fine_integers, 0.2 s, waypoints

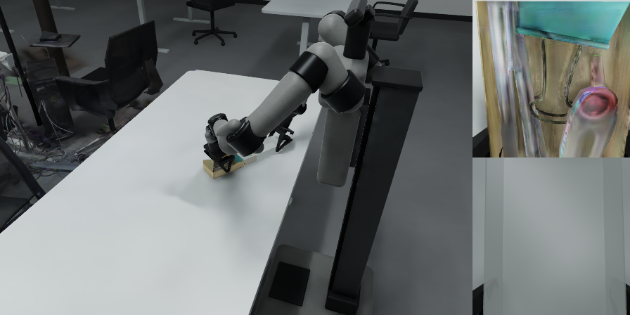R 246 -195 19, 30 41 -86, 80 -60 0, 74. L 391 2 20, -12 -17 -98, -81 59 0, 70. Camera -34 1058 870, 27 -77 -58, -95 -33 0
24573,-19457,1932,-25233,-12680,-6804,7386,39079,176,1958,13398,-26299,1387,7004

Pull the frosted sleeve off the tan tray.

25416,-19929,2246,-24371,-13881,-6529,6805,37810,1000,2312,14757,-25622,1517,6008
